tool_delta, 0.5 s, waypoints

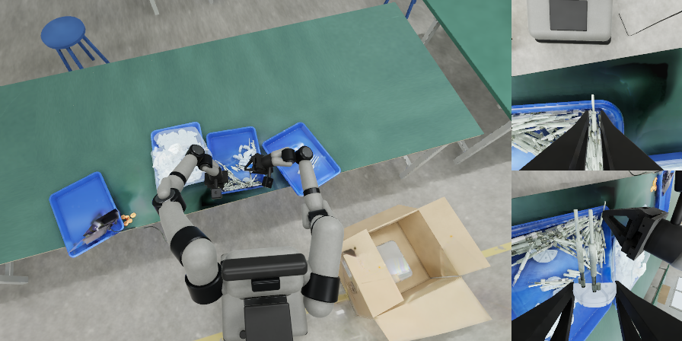R -41 1160 496, -76 64 -7, -64 -77 -6, 39. L -179 1240 433, 4 95 -30, -99 1 -11, 11. Camera 1284, -1 92 39, 100 1 0

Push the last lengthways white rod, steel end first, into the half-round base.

R500500500500500500461 L498500510500499499489
